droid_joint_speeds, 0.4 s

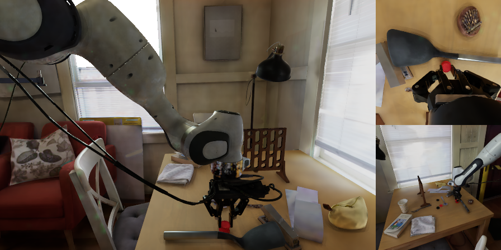R joints -24 43 3 -98 -3 141 -63, 625 -236 34, 0 0 -100, -71 70 0, 31. Camera 187 -515 458, 70 68 -22, 69 -72 -3

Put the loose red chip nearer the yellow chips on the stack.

[0.00, 0.05, 0.00, 0.02, -0.01, 0.03, 0.01, 0.77]
